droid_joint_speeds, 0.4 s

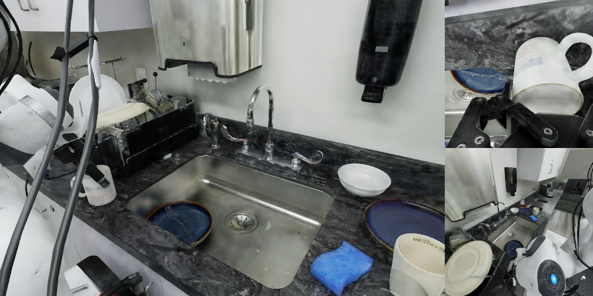R joints 1 -6 57 -152 -39 154 97, 278 362 65, 39 -4 -92, 8 100 -1, 87. Camera 10 -362 502, 67 58 -46, 64 -77 -4

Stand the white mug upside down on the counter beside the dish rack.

[0.00, -0.01, 0.00, 0.00, 0.01, 0.00, -0.01, 0.00]
